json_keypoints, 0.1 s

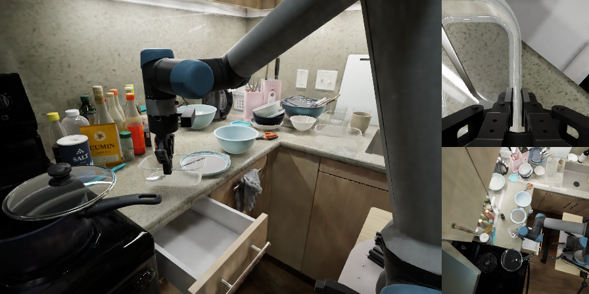R 591 65 107, 0 0 -100, -62 78 0, 7. Camera 103 429 420, 58 -71 -39, -77 -63 0
{"arm": {"points": [590.9, 65.0, 226.7, 599.3, 54.5, 106.7, 582.5, 75.6, 106.7]}}

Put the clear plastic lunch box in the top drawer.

{"arm": {"points": [568.5, 63.5, 249.3, 575.6, 56.2, 129.4, 561.8, 70.9, 129.3]}}
